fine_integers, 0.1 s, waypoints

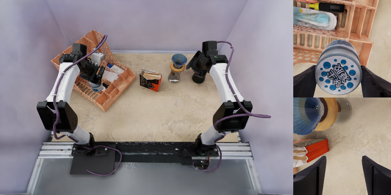R 402 -263 233, 61 2 -79, -45 -81 -37, 54. L 339 285 209, 39 -20 -90, -44 -90 1, 62. Camera -187 4 955, 49 -1 -87, 0 -100 1
40200,-26286,23271,-26568,8431,-8924,5422,33903,28537,20856,28813,-6731,6676,6205

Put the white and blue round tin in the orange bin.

40246,-26257,23201,-26621,8455,-8840,5444,33877,30410,20007,27958,-8126,7200,4068
